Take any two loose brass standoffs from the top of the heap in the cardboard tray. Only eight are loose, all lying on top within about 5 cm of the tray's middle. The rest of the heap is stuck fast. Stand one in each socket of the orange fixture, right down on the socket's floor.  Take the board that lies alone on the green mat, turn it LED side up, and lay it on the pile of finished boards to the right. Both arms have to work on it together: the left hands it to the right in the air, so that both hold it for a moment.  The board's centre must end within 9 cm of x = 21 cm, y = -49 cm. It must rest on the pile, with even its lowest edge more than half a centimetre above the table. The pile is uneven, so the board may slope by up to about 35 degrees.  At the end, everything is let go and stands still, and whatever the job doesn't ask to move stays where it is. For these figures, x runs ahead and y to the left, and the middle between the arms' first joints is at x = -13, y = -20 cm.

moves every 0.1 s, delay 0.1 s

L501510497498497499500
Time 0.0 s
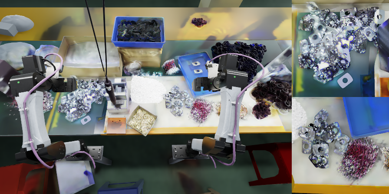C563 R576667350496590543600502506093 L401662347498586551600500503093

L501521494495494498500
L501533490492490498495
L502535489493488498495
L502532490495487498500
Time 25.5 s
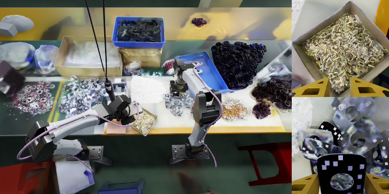C563 R550718368498600504600502502041 L486710324552583521537500407016

R505518487493500498490
R505517485492499498490
R505515485492500498490
R505515485492500498490
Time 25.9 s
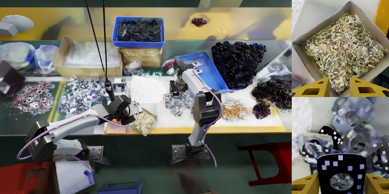C563 R550718369498600505600502502041 L486710324552583521537500407016

R505515484491500498490
R505515484491500498490
R504513486492500499490
R503507489495499499490
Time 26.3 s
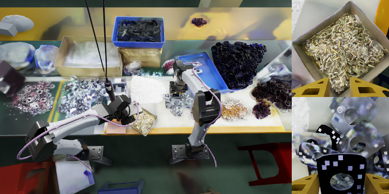C563 R550722367499600501600501502041 L486710324552583521537500407016

R502502492497499499490
R502499495
R501498496
R501498497
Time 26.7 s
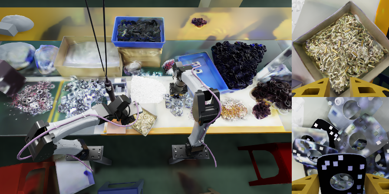C563 R551722366500600499600500503041 L486710324552583521537500407016

R500498498
hold
hold
hold
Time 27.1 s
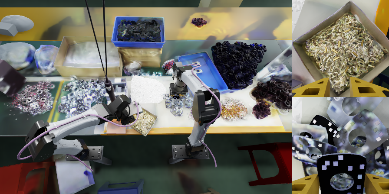C563 R551722365500600498600500503041 L486710324552583521537500407016

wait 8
R500502501
R500505501
R500506501
R500509501
R500511502
R499510503
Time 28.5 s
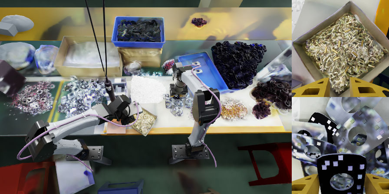C563 R551724364500600497600500503041 L486710324552583521537500407016

R499511505
R499512505
R499512505
R499513505
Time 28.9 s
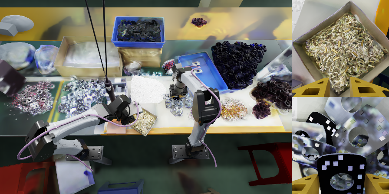C563 R551725364500600497600500503041 L486710324552583521537500407016

R499514506
R499514505
R500516504
R500517504
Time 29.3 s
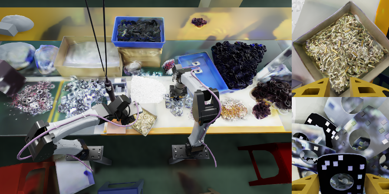C563 R551727364500600498600500503041 L486710324552583521537500407016

R499516504
R499517505
R499518505
R500518504
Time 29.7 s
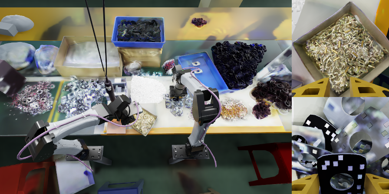C563 R551728364500600499600500503041 L486710324552583521537500407016

R500519503
R500520504
R500500500
R500500500
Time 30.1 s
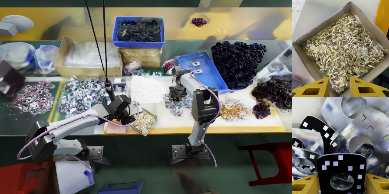C563 R551730364500600498600500503041 L486710324552583521537500407016

R500499500
R499498500
R499497500
R499497500
R499497500500500500514 L502502499500496500500
R500497500500500500513 L504505499500492499500
R500498500500500500510 L507509497500485499500
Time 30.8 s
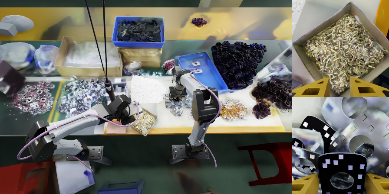C563 R551730364499600499600501503052 L487710324553582522538500408016

L507515496500479499500
R501494500 L507519497500474499500
R501489500 L507520500501470499500
R501478499501500500500 L507521503501468498500
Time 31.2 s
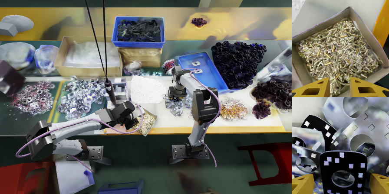C563 R551729363500600497600500503052 L491714320549581532556499417016

R500468501504500500500 L507520504502467498500
R501458499509500501500 L505519505502467498500
R502450496513500501500 L504518506502467498500
R503458496512501501500 L501512507502473498500
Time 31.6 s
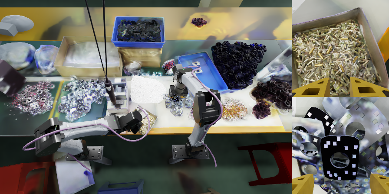C563 R552720362500600502600500503052 L494720319541581542573498432016

R503462494512500501500 L502508508503475497500
R503470492510500501500 L505503508504478496500
R504474492509500500500 L507503506504480497500
R503479492508500500500 L506502505504483498500
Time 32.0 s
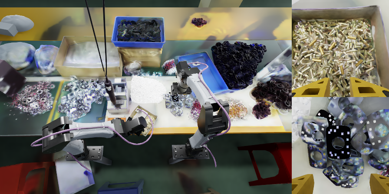C563 R553708361499599514600500503052 L495723319533581549585497447016

R503483494507500500500 L503504506504486498500
R502488495506500501500 L501507506504488499500
R502489496506500501500 L500509505503489500500
R501490498506500501500 L500509504503491501500
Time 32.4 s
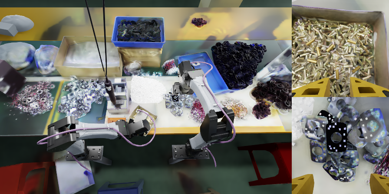C563 R553702359499598520600500503052 L496726319529580553590496456016

R501492499505500500500 L500506504503493501500
R501496501504500500500 L501504504504494500500
L501505504504495500500
R500500502 L501507504504496500500
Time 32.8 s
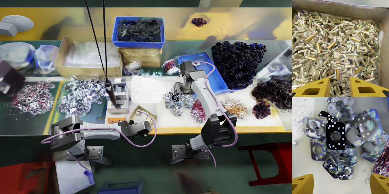C563 R554700358499597522600500503052 L497728319528580554591496460016

R499500502 L499507504503497501500
R499500502 L497506504503497502500
R499500502 L496506503503498503500
R499499503 L495506503503498503500
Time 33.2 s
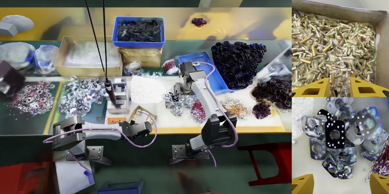C563 R554701357500598522600500503052 L498728319529579554591494460016

R499499504 L494506503503498503500
R499499505 L494506503503498504500
R499499505 L493506502502498504500
R499499504 L494505501502498503500
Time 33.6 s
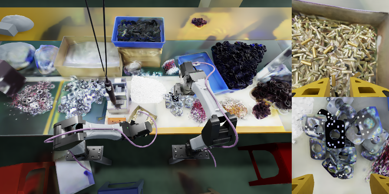C563 R554701357499597523600500503052 L498729320527578556592496461016

R499499503 L496502500
L496502500
L496502499
L496503499
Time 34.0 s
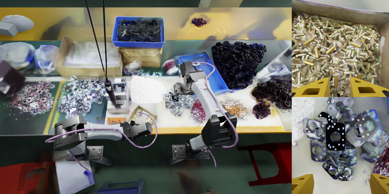C563 R554700358499597524600500503052 L497729320526577558593497462016

L497503499
L497502499
L498501499
L498501499
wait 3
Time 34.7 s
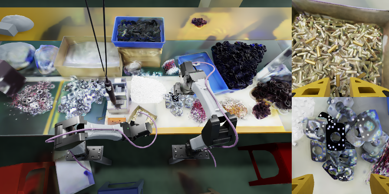C563 R554700358499597524600500503052 L497729320526578558593498462016

hold
hold
L500503499499501501500
L499506499499501502500
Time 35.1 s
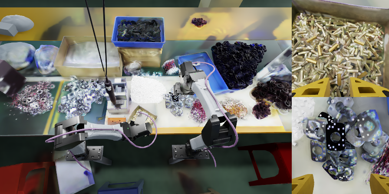C563 R554700358499597524600500503052 L496730320525578557593499462016

L500506499
L500509499499501503500
L500509499499501503500
L501507499
L502505499
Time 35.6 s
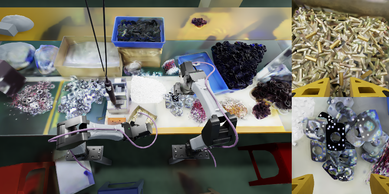C563 R554700358499597524600500503052 L496733320522579557593501462016

L502504499499501501500
L503503499
L503502500
L503502500
L503502500
L503502500
L503502500
L503502500
L503502500
L502502499
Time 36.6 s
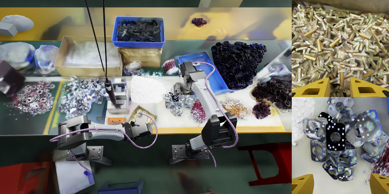C563 R554700358499597524600500503053 L496733320522579557593502462015

L502502499
L502502499
L502502499499501500485
L502502499499501500485
L500502499
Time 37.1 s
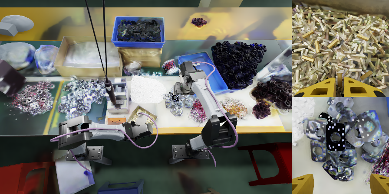C563 R554700358499597524600500503053 L496733320522579557593501462002

L500502499
L500502499
L500502499
L500502499
L500502499
L500502499
L500502499
L500502499
L500502499
L500502499
L500502499
L500497499
L500492499
L498485499499502503498
L498477500500504504499
L495476502501510507498
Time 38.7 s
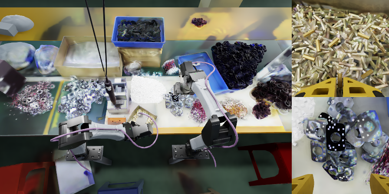C563 R554700358499597524600500503053 L495733320519581555591506460003

L494475503502514510498
L492475503503518512498
L492474506504520512498
L491474507504521513498
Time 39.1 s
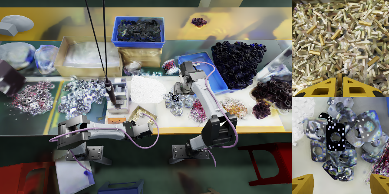C563 R554700358499597524600500503053 L492732319515583553581520445003

L491474508504521513499
L491475507504522514498
L491475507504522514498
L491475507504522514498
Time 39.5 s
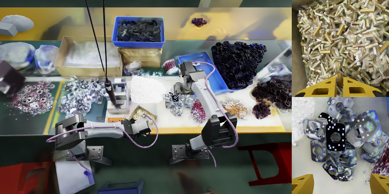C563 R554700358499597524600500503053 L488730320510585552562535430003

L491475507504522513498
L490475507504522513498
L490474508504522513498
L490475508504522514498
